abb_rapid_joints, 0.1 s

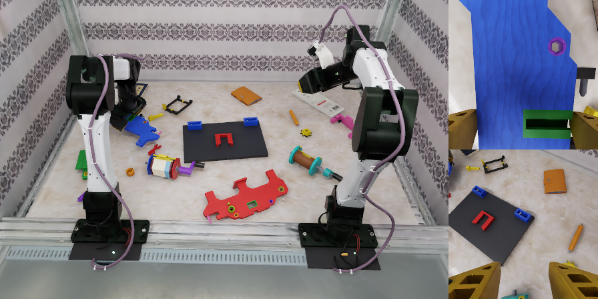R joints -6 80 77 -52 -40 -32, 346 -232 252, 50 58 -64, 67 -73 -15, 37. L joints 0 112 82 -47 -10 -61, 415 338 55, 22 20 -96, 88 -46 11, 70. Camera -534 -14 820, 73 2 -69, 2 -100 0
T_ROB_R: MoveAbsJ [-5.9,79.6,76.7,-52.4,-40.0,-31.9], vmax, fine, tool0;
T_ROB_R: g_MoveTo 36.8;
T_ROB_L: MoveAbsJ [-0.1,112.3,82.4,-46.7,-10.4,-61.0], vmax, fine, tool0;
T_ROB_L: g_MoveTo 69.9;

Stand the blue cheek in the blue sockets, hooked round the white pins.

T_ROB_R: MoveAbsJ [-7.3,81.5,75.0,-49.5,-48.8,-38.5], vmax, fine, tool0;
T_ROB_R: g_MoveTo 35.6;
T_ROB_L: MoveAbsJ [-4.8,105.8,78.8,-39.5,-11.4,-67.8], vmax, fine, tool0;
T_ROB_L: g_MoveTo 29.1;
